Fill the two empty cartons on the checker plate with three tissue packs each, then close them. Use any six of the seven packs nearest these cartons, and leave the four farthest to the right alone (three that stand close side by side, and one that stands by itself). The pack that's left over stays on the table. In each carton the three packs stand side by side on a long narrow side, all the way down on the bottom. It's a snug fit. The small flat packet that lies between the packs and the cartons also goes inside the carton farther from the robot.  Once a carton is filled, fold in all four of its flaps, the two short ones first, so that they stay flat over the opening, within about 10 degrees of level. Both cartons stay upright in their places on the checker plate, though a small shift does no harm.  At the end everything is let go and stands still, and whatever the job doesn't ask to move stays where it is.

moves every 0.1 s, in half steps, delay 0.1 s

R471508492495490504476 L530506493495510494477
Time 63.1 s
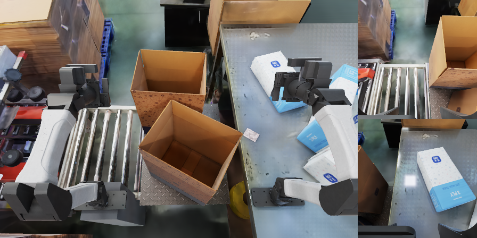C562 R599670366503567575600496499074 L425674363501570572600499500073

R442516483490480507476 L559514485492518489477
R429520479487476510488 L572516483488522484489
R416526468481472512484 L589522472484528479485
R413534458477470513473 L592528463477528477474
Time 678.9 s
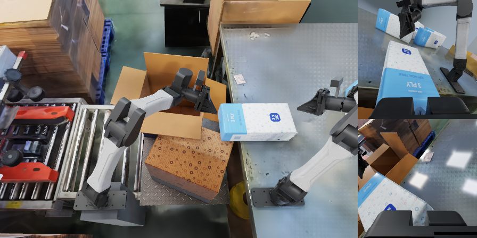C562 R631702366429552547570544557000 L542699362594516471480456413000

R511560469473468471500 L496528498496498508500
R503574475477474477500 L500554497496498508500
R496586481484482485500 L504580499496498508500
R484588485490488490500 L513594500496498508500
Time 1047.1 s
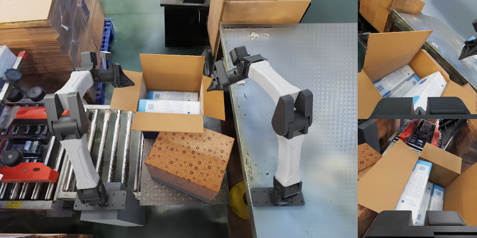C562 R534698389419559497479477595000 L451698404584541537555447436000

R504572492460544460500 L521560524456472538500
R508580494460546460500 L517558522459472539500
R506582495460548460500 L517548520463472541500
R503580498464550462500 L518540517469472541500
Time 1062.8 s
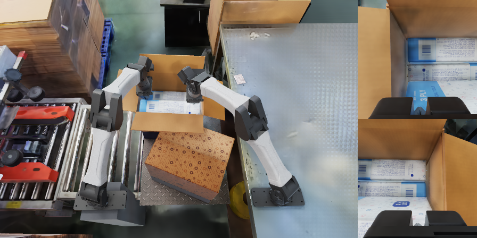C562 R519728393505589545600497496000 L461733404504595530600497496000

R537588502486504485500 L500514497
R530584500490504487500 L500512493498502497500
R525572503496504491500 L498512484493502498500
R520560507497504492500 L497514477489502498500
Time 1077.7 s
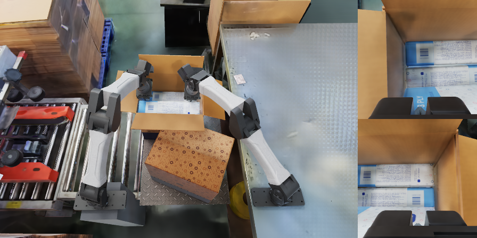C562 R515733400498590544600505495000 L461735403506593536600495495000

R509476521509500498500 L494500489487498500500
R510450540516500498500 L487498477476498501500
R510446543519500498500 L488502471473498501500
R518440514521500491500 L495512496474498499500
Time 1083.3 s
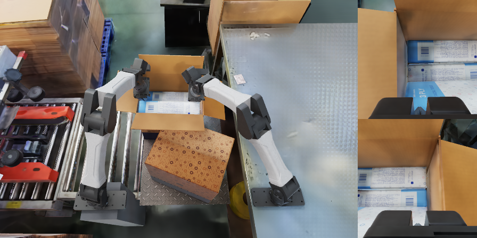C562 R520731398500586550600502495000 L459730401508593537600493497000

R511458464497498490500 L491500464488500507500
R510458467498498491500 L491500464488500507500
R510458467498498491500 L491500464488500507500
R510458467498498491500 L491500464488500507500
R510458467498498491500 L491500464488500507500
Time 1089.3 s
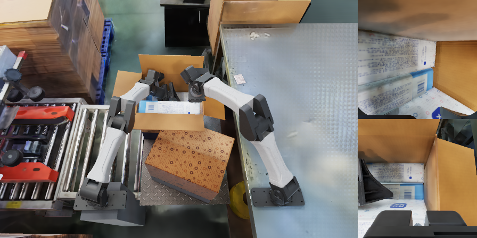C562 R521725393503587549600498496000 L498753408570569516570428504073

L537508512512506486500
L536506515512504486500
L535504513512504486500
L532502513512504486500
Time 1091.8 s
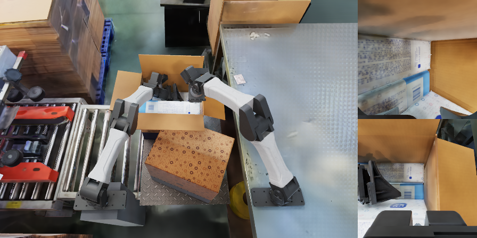C562 R521725393503587549600498496000 L503755409575564517565424500073

L498494504
L498494504
L500494503
L500494503
L500496503
L500496503
L500496503
L500496503
L500496503
L500496503
L500496503
L498496501
L498496501
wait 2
L500504497
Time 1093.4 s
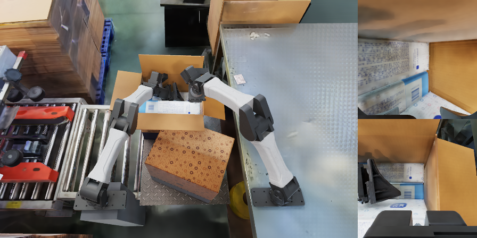C562 R521725393503587549600498496000 L503754409575564518565424499073

L500506497
L499506496
L501504494
L504504492497500500500
L503512480490500500500
L501518472483500500500
L500518467478500501500
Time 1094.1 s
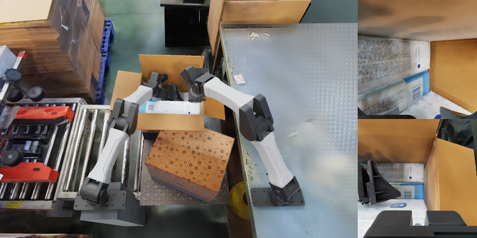C562 R521725393503587549600498496000 L503755409575564517565424500073

L501518459476500501500
L502520456472500499500
L501520452467500500500
L501520449464500499500
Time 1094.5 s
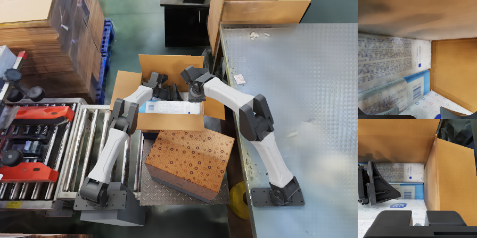C562 R521725393503587549600498496000 L503755408575565516565424501073

L502520446462500499500
L502522443462500499500
L503526438459500499500
L502530433456500498500
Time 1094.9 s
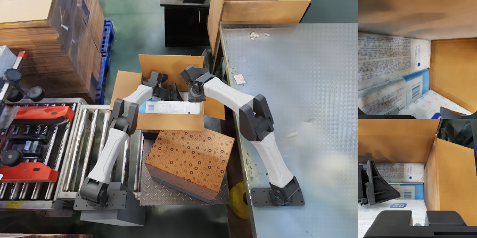C562 R521725393503587549600498496000 L503754408574565515566425502073

L504530432453500498500
L502530430452500499500
L503532428449498499500
L502542420446498498500
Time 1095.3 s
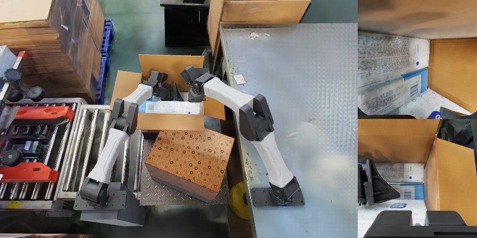C562 R521725393503587549600498496000 L503752408574565514566425503073

L503548418446498498500
L503548418446498498500
L503548418443500498500
L504548419446500498500
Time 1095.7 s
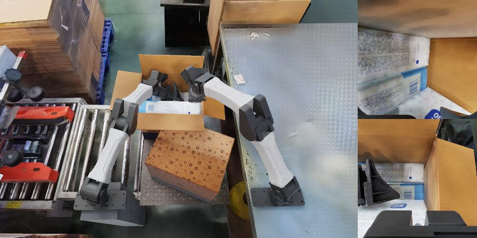C562 R521725393503587549600498496000 L503752407574566513566425505073

L504548422450500497500
L504548422450500497500
L504548422450500497500
L502546426453500498500
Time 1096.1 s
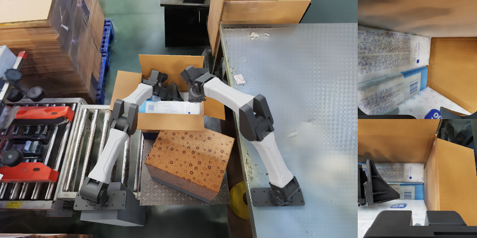C562 R521725393503587549600498496000 L503752407574566512566425506073

L504544432458500497500
L503542438462500499500
L501542442464500499500
L502540446467500500500
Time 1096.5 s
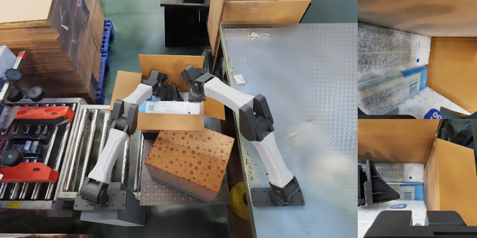C562 R521725393503587549600498496000 L503752406575565511565424508073

L500540447467500500500
L501538449467500500500
L501538452470500500500
L501536454472500499500
L500534457474500499500
L500534460474500499500
L499534463477500500500
L499532466479500499500
L499530468482500499500
L498530471482500499500
L498528474484500499500
L498528474484500499500
L498530474484500499500
L499528473484500499500
L498530474484500499500
L498530474484500499500
L499530473484502499500
L498528474484502499500
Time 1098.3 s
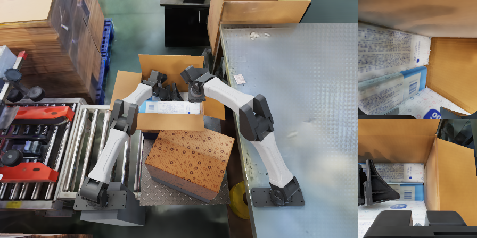C562 R521725393503587549600498496000 L503752407575565511564424509073

L498528474486500501500
L497528477487500502500
L497530477488500504500
L499528478488502504500
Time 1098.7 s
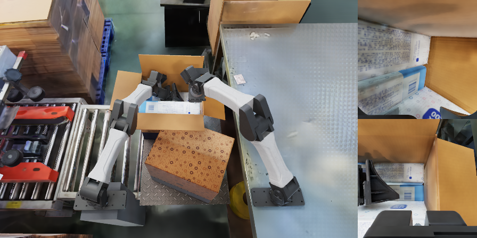C562 R521725393503587549600498496000 L503752406577563510563423510073

L499528478488502504500
L499528478491502504500
L497526480492502506500
L497524480492502506500
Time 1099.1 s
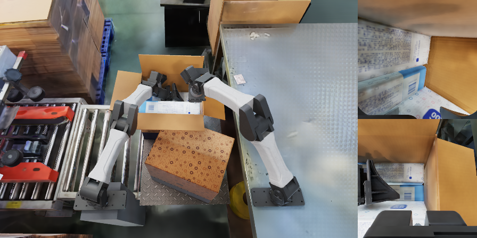C562 R521725393503587549600498496000 L503752406577563510562422511073

L496526478490502507500
L497524480492502506500
L496524481492502506500
L497524482493502508500
L497524482493502508500
L497522482493502508500
L497522482495502506500
L498522484495502506500
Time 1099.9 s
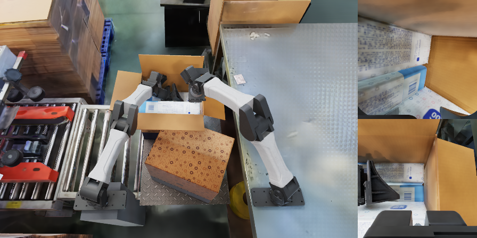C562 R521725393503587549600498496000 L503753406577563509562422512073

L498522484495502506500
L498522484495502506500
L496522485495502506500
L498522484495502506500
L498522484495502506500
L496522485495502506500
L496522485495500506500
L496522485495500506500
L498522487495500506500
L499518488498502507500
L497516490499502506500
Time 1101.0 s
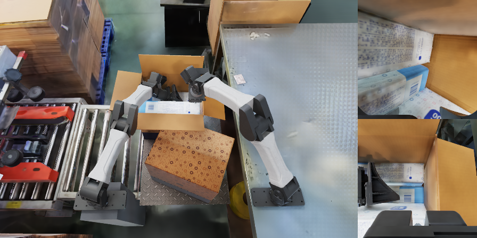C562 R521725393503587549600498496000 L503753405577563508562422513072

L498516491499502506500
L498516491499502506500
L498514491
L498514491
L498514491
L498514491
L495536471490500510500
L493558450481500512500
L492558446480500513500
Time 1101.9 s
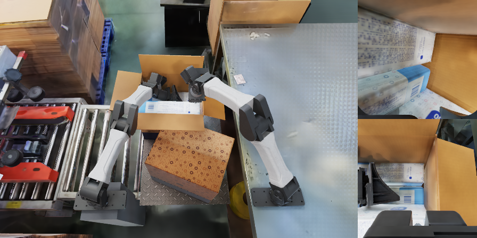C562 R521725393503587549600498496000 L503755404577563508562423513071

L489564443475498517500
L486574435469496521500
L486570445469492526500
L486566455472488526500
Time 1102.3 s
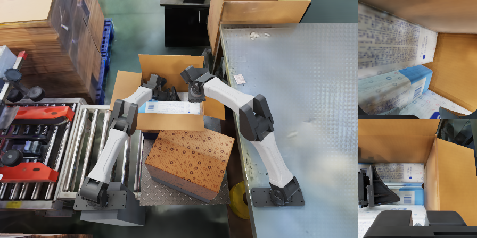C562 R521725393503587549600498496000 L503756404577563509562423513071

L487564457472484526500
L487562457472484526500
L489560458472484526500
L489562458471482527500
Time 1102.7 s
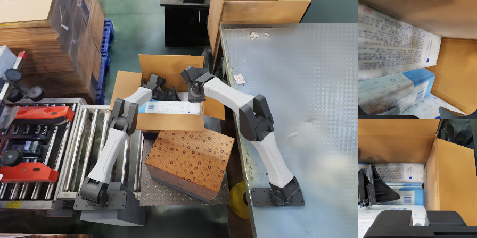C562 R521725393503587549600498496000 L502757405574566512563425517071

L490560460471480527500
L491558459470478530500
L494556459469478529500
L494556459469478529500
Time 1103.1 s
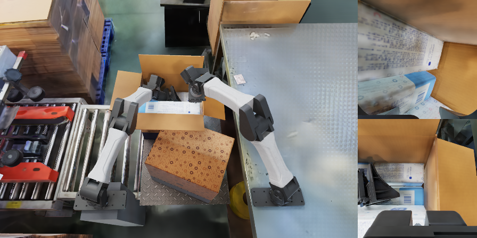C562 R521725393503587549600498496000 L502758407572567516564426522071

L496554458469476529500
L497552460471476527500
L499552458472476529500
L500552457471476527500
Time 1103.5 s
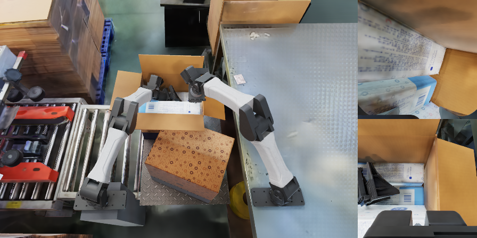C562 R521725393503587549600498496000 L501758409569569521564428528071

L502550456471478527500
L501548454469478526500
L499550453469478526500
L500552450469478526500
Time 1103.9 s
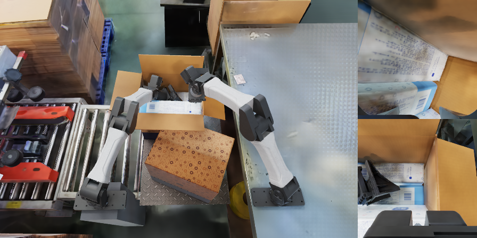C562 R521725393503587549600498496000 L501759411565571525563430533071

L500548450471478525500
L496550445471480525500
L496552438470488523500
L495550434469494521500
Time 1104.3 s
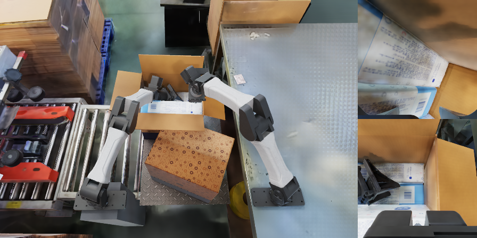C562 R521725393503587549600498496000 L501760413561573531562431538071

L495550434467496520500
L497546437470498520500
L497542440472498519500
L497540442473498518500
